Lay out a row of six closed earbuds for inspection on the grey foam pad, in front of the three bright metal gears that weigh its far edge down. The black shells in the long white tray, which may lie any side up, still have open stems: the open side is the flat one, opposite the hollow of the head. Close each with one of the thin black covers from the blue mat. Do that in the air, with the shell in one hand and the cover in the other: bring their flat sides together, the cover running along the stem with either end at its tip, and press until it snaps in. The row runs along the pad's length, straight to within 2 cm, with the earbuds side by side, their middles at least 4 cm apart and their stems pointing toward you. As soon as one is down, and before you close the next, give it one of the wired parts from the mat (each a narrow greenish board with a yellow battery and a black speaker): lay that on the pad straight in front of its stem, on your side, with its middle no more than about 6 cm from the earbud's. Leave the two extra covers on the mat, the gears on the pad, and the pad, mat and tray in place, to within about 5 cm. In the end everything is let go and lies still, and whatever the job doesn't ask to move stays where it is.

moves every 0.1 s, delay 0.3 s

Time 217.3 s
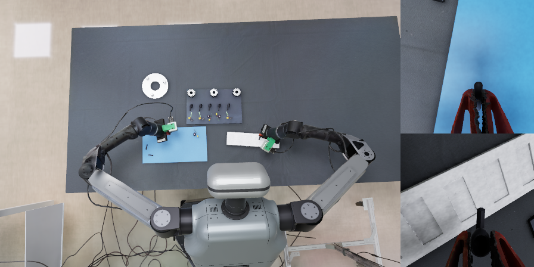C582 R576857296456590500421461547013 L466858298544590501519492402005

R487500502495507508490 L513493505502500492496
R487500501495507508490 L513492505501500492496
R487500502495507508490 L513492505501501492496
R487500502495506508490 L514493505502501492496
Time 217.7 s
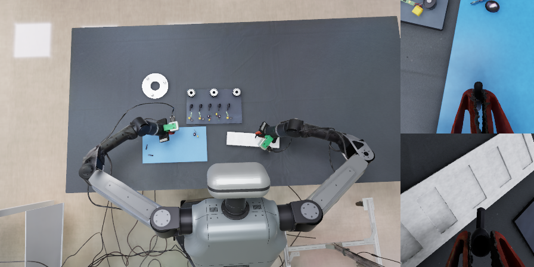C582 R572856298447585499429457556013 L470856299553585502517492402005

R487500502495506508490 L515493505502501491496
R487500502494506508490 L515493504501501491496
R487500502494506507490 L514493505501500492496
R487500503494505507490 L515492505501501492496
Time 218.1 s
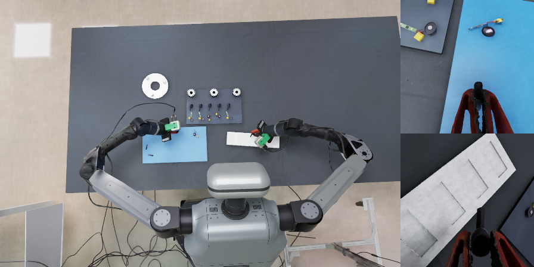C582 R566855299437578499440453565013 L475855300563578503514492401005

R487499502494505508490 L515492505502501492496
R487500502494506508490 L515493505502500492496
R487500502494505508490 L515493504501501491496
R487500502494504508490 L515493504501501491496
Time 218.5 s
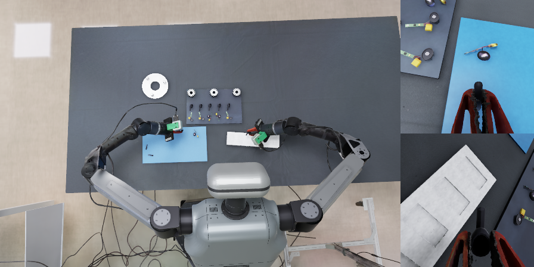C582 R561854300429570498451452573013 L481853300571570503512492401005

R487500503493505508490 L516493505501500492496
R486500502493505508490 L516492505502500492496
R486500502493504508490 L516492505502501492496
R486500502493504508490 L515493505501501492496
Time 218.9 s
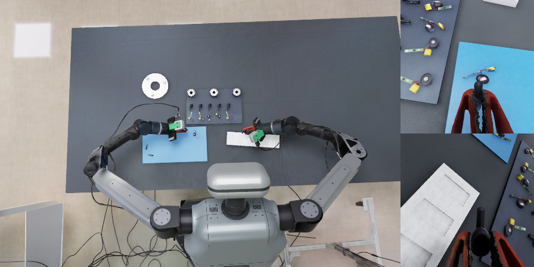C582 R555853301420560498464455581013 L487852301580560503510492401005

R486500502493504507490 L515493505501500491496
R486500501493504507490 L515493505502500491496
R486499502493504508490 L515493504502501492496
R487500502492503508490 L516492504501501492496
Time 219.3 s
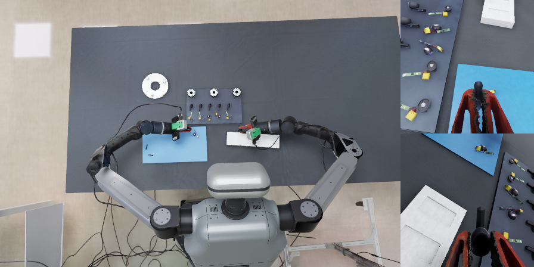C582 R550852302414551497472458587013 L492850302586551504508493401005

R487500502492503508490 L516492505501500491496
R486500503492503508490 L516493505502500491496
R486500502492503508490 L516493505502500492496
R486500502492503508490 L516492504501500492496
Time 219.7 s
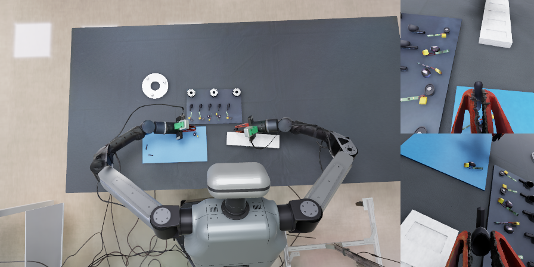C582 R544851304409540497481465592013 L498848302592540504506494400005

R486500502491502508490 L516492505501501492496
R486500502491502508490 L516493505501501492496
R485500501492502508490 L516492504502501491496
R490501499495501504490 L511493503501500494496
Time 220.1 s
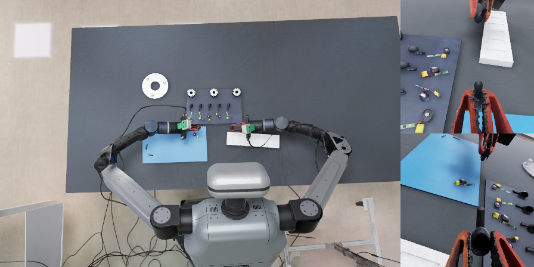C582 R539849305404529497489473596013 L504847303595530505506496400005

R491501499495500504490 L510494503500500495496
R491499501494500506490 L510493504502500494496
R491501500494501505490 L510494504502501495496
R491501499495500504490 L510494503501501495496
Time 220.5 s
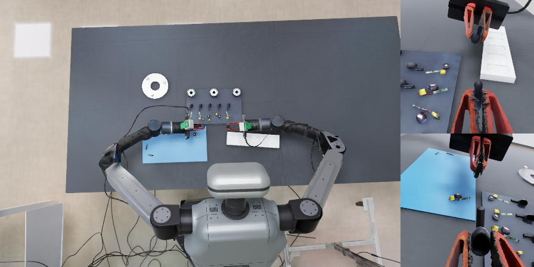C582 R535849306402521497493480598013 L508846304598521505506497400005

R492500500495500505490 L510492504501500494496
R492500501495500505490 L510493504501500495496
R493501499496500503490 L508494503501501496496
R494501499497500503490 L507494503501501496496
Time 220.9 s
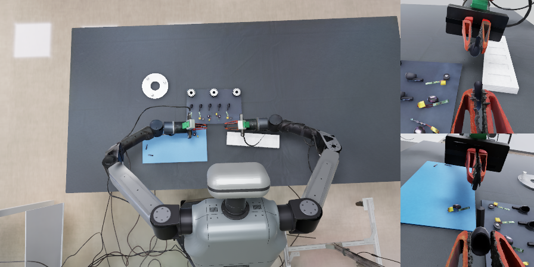C582 R531848307401513496495488599013 L512845304599513505505498400005

R494500499497500504490 L507494504501500496496
R494501499496500503490 L507494504501500496496
R494501499496500503490 L507493503501500496496
R495500499497500503490 L506494504501500497496
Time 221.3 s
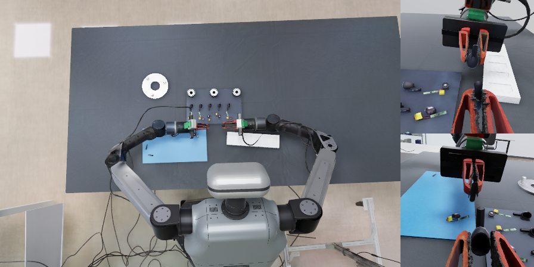C582 R529848307400508496496491600013 L514845304600509505505499400005

R496501499498500502490 L505494503
R497501499498500502490 L504494504501501498496
R497501499498500503490 L504494504502500497496
R497501499497500502490 L505494504502500497496
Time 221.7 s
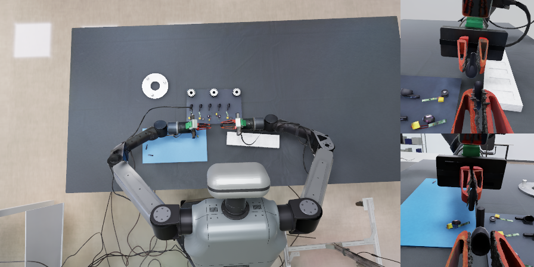C582 R527848307400505496496495600013 L516845304600505505505499400005

R496501499497500502490 L505494503
R497500499 L503494504501500498496
R497501498 L503494504
R497501499 L504494504
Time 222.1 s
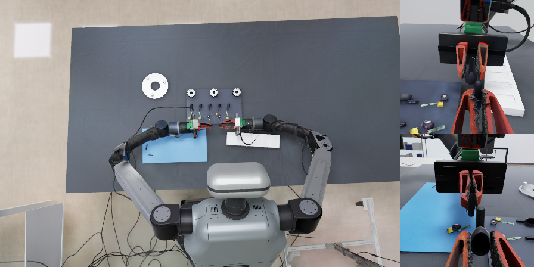C582 R526847308400502497496498600013 L517845305600503504504500400005

R498501499 L503494504
R498501499 L503494503
R497501499 L504494504
R497501499 L505494504
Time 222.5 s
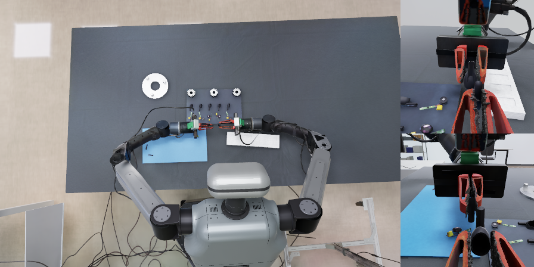C582 R525847307400501496496498600013 L518844304600501504504500400005

R496501499 L505494504
R497501500 L504494504
L503494504
L501494503
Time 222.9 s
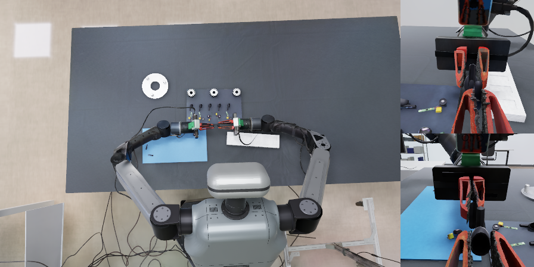C582 R524847307400501496496498600013 L520844305600501504504500400005

L501494503
L500494504
L500495504
L500496503
L500496502
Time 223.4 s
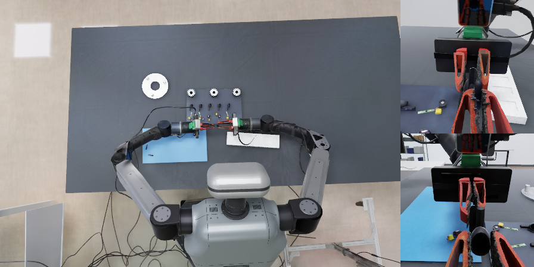C582 R523847307400501496496499600013 L520844305600501504504500400005

L500497501
hold
hold
hold
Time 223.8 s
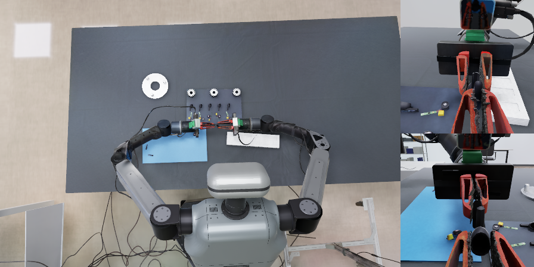C582 R523848307400501496496499600013 L520843306600501505505500400005

L500501501
L501501501
R498500500 L503500500
R496500500 L504499500
R496500500 L505500500
R497500500 L506500500
R496500500 L506500500
R495499500 L507499499
R496499500 L506499498
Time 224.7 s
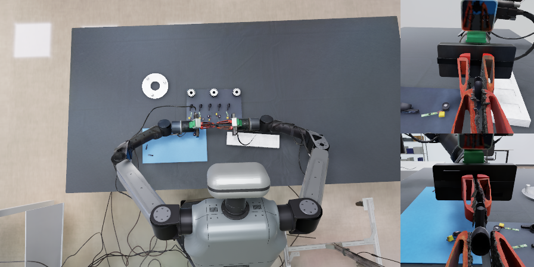C582 R522848307400501496496499600013 L521843306600501505505500400005

R498499500 L504499499
R498499499 L504499499
R497499499 L504499499
R498499500 L504499499
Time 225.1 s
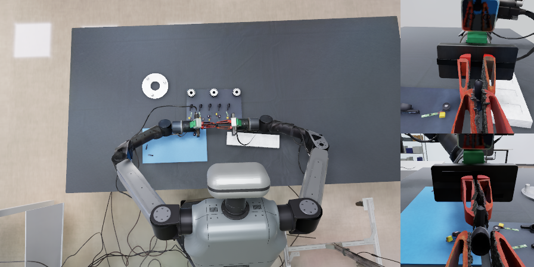C582 R522848307400501497497499600013 L521844306600502505505500400005

R498499499 L503500500
R498499499 L503499499
R498499499 L503499499
R498499499 L502499498
R498499499 L502499498
R498499499 L502499499
R498499499 L502499499
L502499499
L502499499
L502499499
L502499499
L502499499
R500499499 L501499499500501499521
R501499499 L499499499500501499521
R502500500 L499500500500500499514
R509503504 L490505504
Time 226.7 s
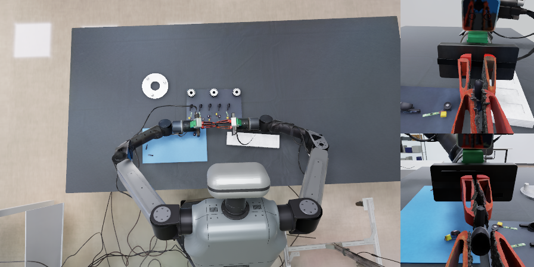C582 R520848307400501496496499600013 L523843306600501504504500400017

R512504506 L485507505500497503500
R512504506 L485507506500497503500
R512504506 L485506505500497502500
R510504505 L487506505500498502500
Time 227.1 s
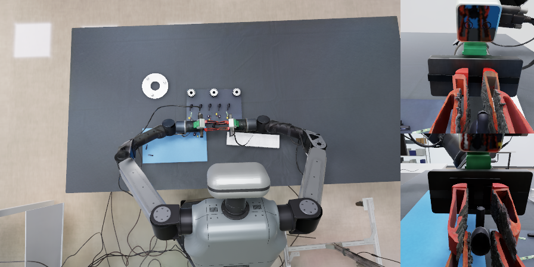C582 R518847306400500495495499600013 L526841305600498502502500400024

R506503503 L492504503
R503501502 L496502502
L498502501
hold
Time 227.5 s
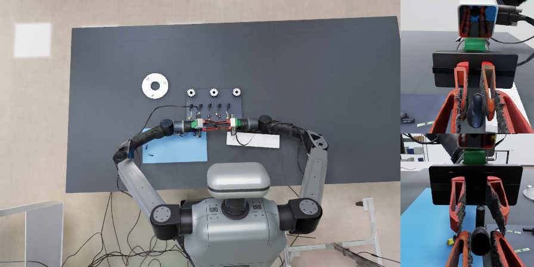C582 R521847307400501496496499600013 L523842306600500504504501400024

hold
hold
hold
R505500500 L495500500
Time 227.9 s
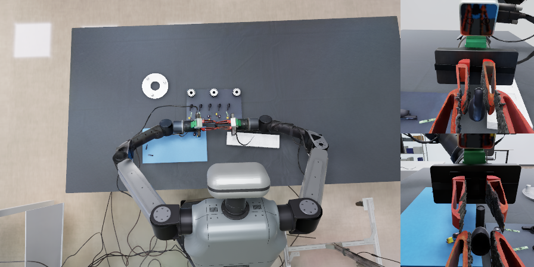C582 R521848307400501496496499600013 L522843306600500504504501400024

R510500500 L490500499
R513502503503500498490 L486502500
R513503507506500496490 L485504500
R511504509510499494490 L488506499504500506500
R509502511514499491490 L491507498508500512500
R509503513516499490490 L492503499511500514500
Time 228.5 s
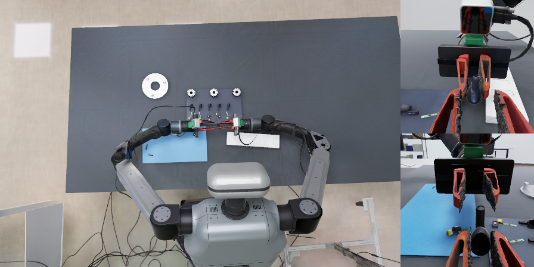C582 R525849308400504496496495600013 L518843306600500504504501400024

R510501512516498490490 L492499501512501514500
R509502511515498490490 L492499501512503514500
R508501511516497491490 L492500500513503514500
R507502512516496491490 L493500500513503514500
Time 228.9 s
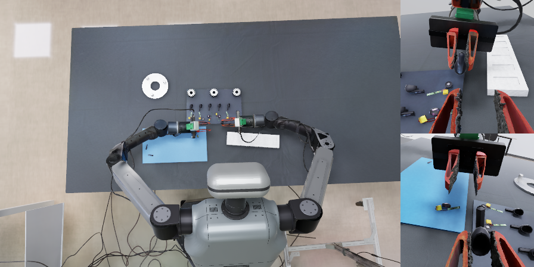C582 R529852312402518496491475596013 L515848304598519504502513401024

R507501512515496490490 L494500500512504514500
R507501512515495490490 L494500501512505513500
R508501512515494491490 L495499501512506513500
R507502511515494491490 L495500499511507514500
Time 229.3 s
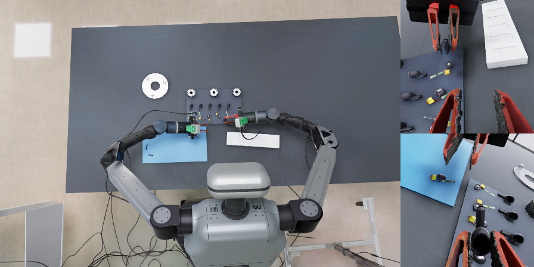C582 R533854316406533496481457588013 L511851304592540504492527404024

R507502511515494490490 L495499499511507514500
R508501511514493490490 L496500499510508514500
R507500511514492491490 L496500499510508513500
R507501512513492491490 L497500499510509513500
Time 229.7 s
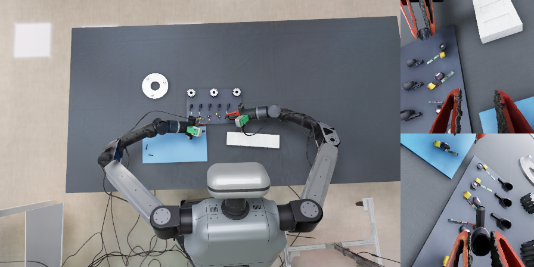C582 R537856321413548498465441573013 L508853303580560504476538411024

R506502511513491490490 L498500498509510514500
R506503512513491490490 L500500499508510513500
R505502512512491491490 L501500498508510513500
R505502512512490490490 L500501498507511513500
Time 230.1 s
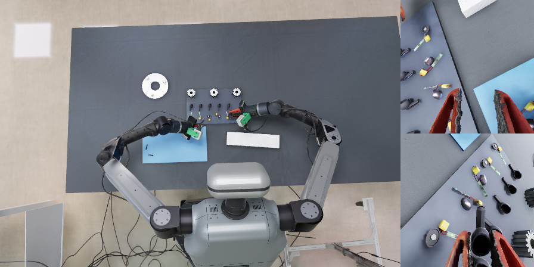C582 R541858325420559498450435558013 L504855303567574504460540418024

R505502512512490490490 L501500497507512513500
R500500508507494495490 L504498499505507507500
R500501507506494495490 L506498498503507506500
R503503508508491493490 L501501498503508509500
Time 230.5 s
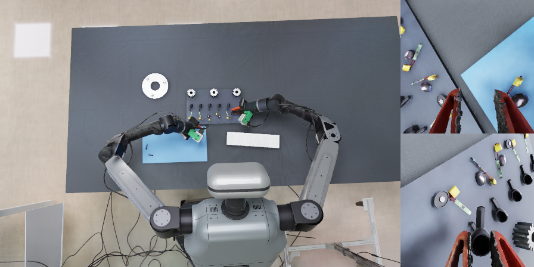C582 R545860329429571498434435539013 L501858302551586503441537428024

R502501508507493494490 L504499499504508508500
R501501507506494495490 L505498499503507506500
R501502506506493495490 L504498498502507505500
R501502507506493495490 L504499499503506504500
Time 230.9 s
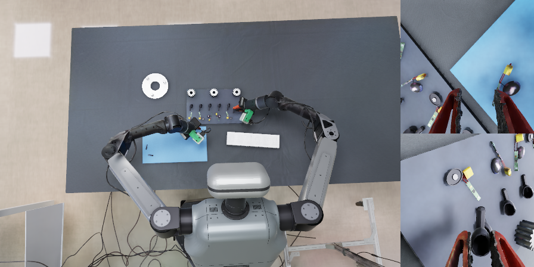C582 R547861332436577499425439525013 L500859302540592502431531435024

R500501506504494496490 L503499500503506505500
R499501504503496497490 L503499498502506506500
R499500504503497497490 L504499499502506505500
R499500503503496497490 L504499499502507505500
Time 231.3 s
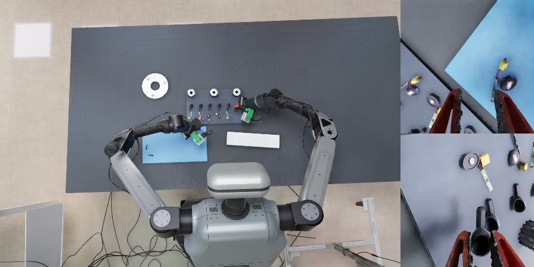C582 R548863334441581498420442515013 L499860302533594502425527439024

R499500504503496498490 L503500499501507505500
R498501504503496498490 L504500499501506505500
R499502503503497497490 L504500499502506506500
R498501503503497497490 L503500500502506506500
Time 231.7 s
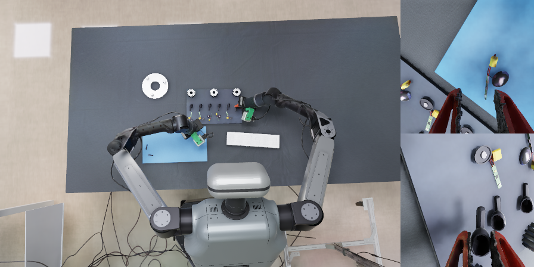C582 R549864335444583499417445510013 L498861301525597501419521446024

R498501503503496498490 L504500499501507505500
R498501503502496498490 L503501500501506505500
R498500502501498498490 L503500501501504503500
R498500502502498498490 L504500500500504503500
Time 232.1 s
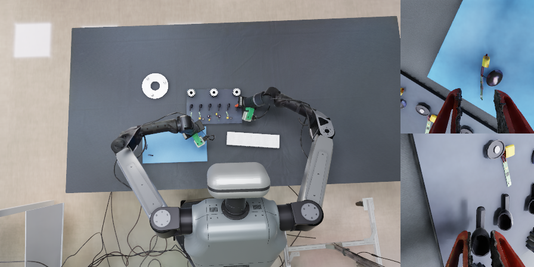C582 R550865335448585499415448503013 L497862300515599500413513453024

R498500502503496498490 L502501500500505505500
R497500501502497499490 L504501499500504503500
R497501502 L505501499501504503500
R498502502501499499490 L502502500501505505500
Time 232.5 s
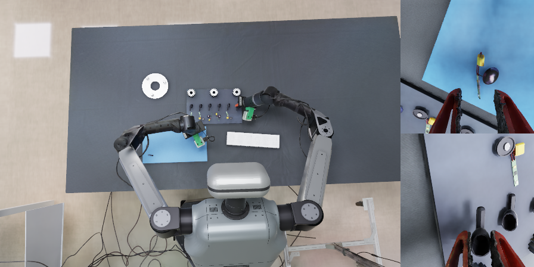C582 R550866336451587499413451500013 L496862301509600500410508457024

R498501501 L504502499500504503500
R497502500 L505502498499504503500
R497503500 L502503498500505504500
R498502501 L504502498500504503500
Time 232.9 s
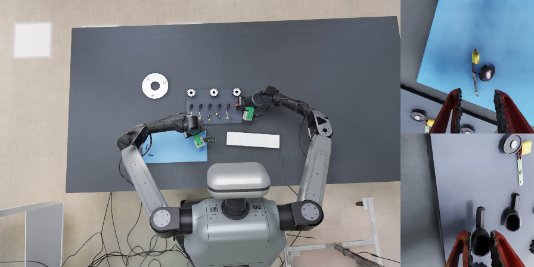C582 R550866336451587500413451498013 L496863301503600500408503461024

R497502500 L505503498
R497504500 L504503499
R497504499 L503502498
R497503498 L503501498
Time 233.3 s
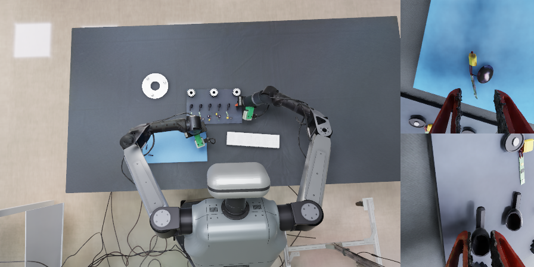C582 R550867337452588500412452498013 L496864301500600500406500465024

R498502499 L503501499
R498501499 L503500499
R497501499 L503500499
R497501499 L503500499
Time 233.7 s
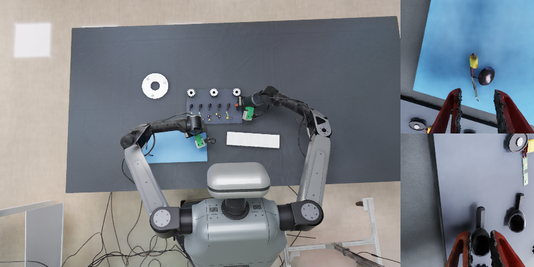C582 R550867337452588500412452498013 L497864301500600500406500465024

R498501499 L502500499
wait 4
R500500500500500500516 L502501497500499500491
R500500500500500500516 L503501495500498500491
R500499500500500500511 L503501495500499500495
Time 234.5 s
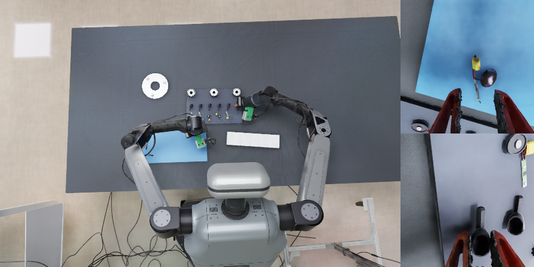C582 R550868337452588500412452497013 L497864301500600500406500465024

R503500500 L503501495
R503499501 L502501496500499500500
R503498500 L502501496
R506496500 L502501497
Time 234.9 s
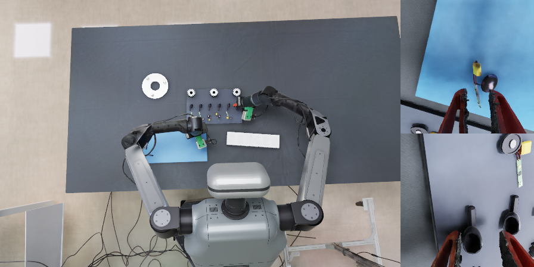C582 R549867337451587500413451498027 L498865299500600500407500463016

R509494501 L502500497500499500500
R509494501 L502500497
R507493500 L501500497
R505491500 L501501497
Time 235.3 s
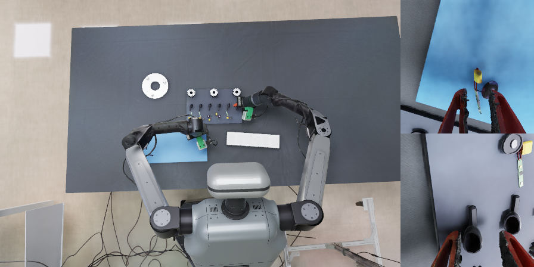C582 R550867337451587500413451498027 L498865298500600500407500462016

R505491501 L501501498500499500500
R504492501 L501500498
R503493500 L501500498
R503492500 L501500498
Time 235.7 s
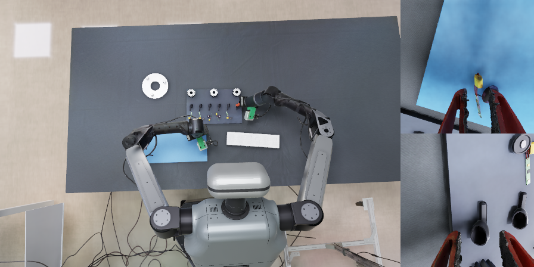C582 R553866337452588500412452498027 L499866297500600500408500461016

R503492500 L501501498
R503493500
R502493500 L501500498
R501494500 L501500499500499500500
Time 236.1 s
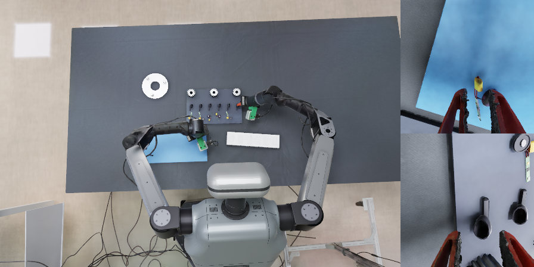C582 R554865337452588500412452498027 L499866297500600500408500461016

R501494500 L501500498
R500495500 L502501498
R500495500 L501501498
R499495500 L501502498500499500500
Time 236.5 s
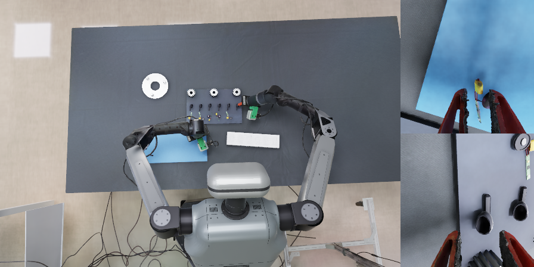C582 R555864337452588500412452498027 L499866297500600500408500461016

R499495500 L501502498
R500497500 L501501498
L501502498
L501502499
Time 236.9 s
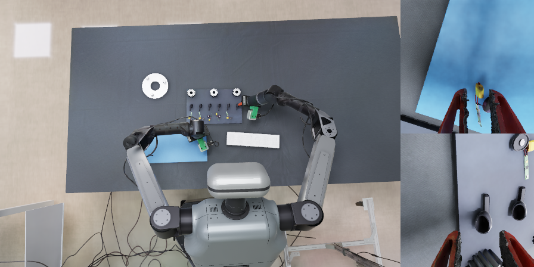C582 R555863337452588500412452498027 L499867296500600500408500460016

L500502498
L500502499
L500503500
L500502500
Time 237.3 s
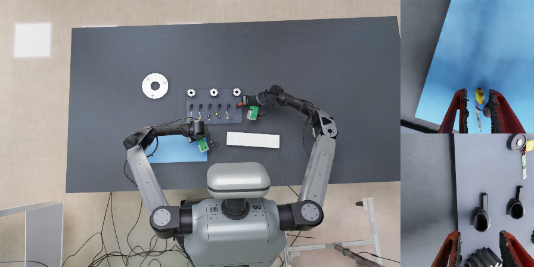C582 R555863337452588500413452498027 L500868296500600500408500460016

hold
hold
hold
hold
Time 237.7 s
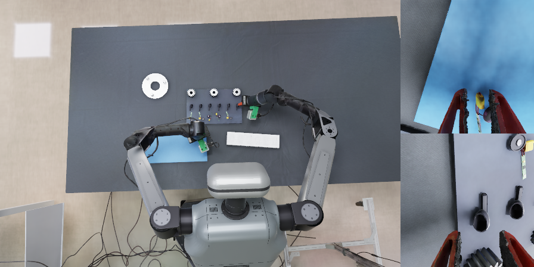C582 R555863337452588500413452498027 L500868295500600500408500460016

L500500500500500500484
L500500500500500500484
hold
hold
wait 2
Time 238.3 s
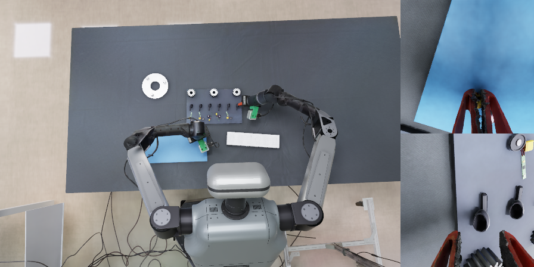C582 R555863337452588500413452498027 L500868295500600500408500460004

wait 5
R502499499500500500540 L501494500
R504497499500500500540 L501489501
R506496499500500500540 L504485503
R506496499500500500524 L506484505501501499497
R506497498500500500511 L510486506501503497497
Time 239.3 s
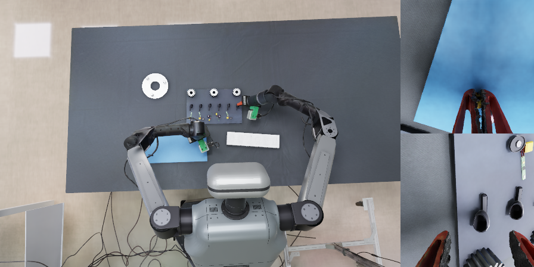C582 R555863336452587500413452497061 L500867295500600499409499460004

R506497498 L511488507501504497497
R506497499 L513491507501504497497
R506496499 L514493508501504497497
R506496499 L514495508501504497497
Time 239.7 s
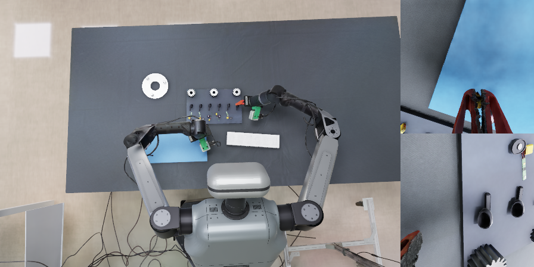C582 R558861336452587500413452497084 L503863296502600500407502462004

R506496498 L514495508501503497497
R506497498 L514496508500503497497
R506497498 L514497508500504497497
R506497499 L514498508501503497497
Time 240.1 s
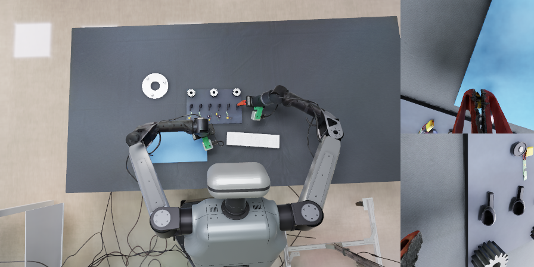C582 R560860335452587500413452497084 L508861298506600500406506467004

R506496499 L514498508501503496497
R506496499 L514498508501504496497
R506496498 L513498508501503497497
R506496498 L514498508501503497497
